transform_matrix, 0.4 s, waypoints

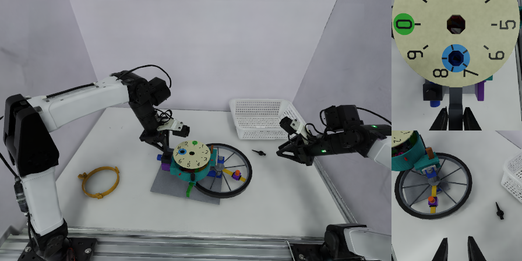R 254 -280 211, 42 61 -67, 83 -56 0, 23. L 272 114 197, -5 -33 -94, -98 17 -1, 14. Camera -174 11 666, 75 0 -66, 2 -100 2
right matrix: 0.378 0.826 0.419 0.254 0.551 -0.564 0.615 -0.280 0.744 -0.002 -0.669 0.211; gripper: 0.023
left matrix: -0.166 -0.985 -0.052 0.272 -0.927 0.174 -0.332 0.114 0.336 -0.007 -0.942 0.197; gripper: 0.014

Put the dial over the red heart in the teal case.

right matrix: 0.384 0.825 0.414 0.255 0.553 -0.565 0.612 -0.280 0.739 -0.006 -0.673 0.211; gripper: 0.022
left matrix: -0.175 -0.984 -0.045 0.272 -0.924 0.180 -0.338 0.114 0.340 -0.018 -0.940 0.194; gripper: 0.000
